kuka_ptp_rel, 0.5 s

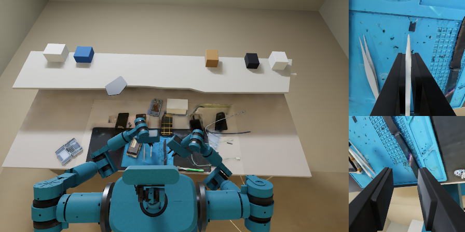R joints 130 -98 46 104 43 -110 -82, 357 -70 103, 1 45 -90, -47 -79 -40, 24. L joints -123 -102 150 -90 -28 107 -71, 439 62 56, 0 -14 -99, 0 -99 14, 5. Camera -117 -45 1299, 53 -3 -85, -2 -100 3

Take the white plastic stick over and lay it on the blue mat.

R: PTP_REL {A1 -7.64, A2 -3.09, A3 -0.03, A4 6.45, A5 -15.05, A6 -21.32, A7 41.02}
R: GRIP(29.8)
L: PTP_REL {A1 1.72, A2 -2.10, A3 1.63, A4 6.61, A5 4.68, A6 0.29, A7 1.71}
L: GRIP(0.0)
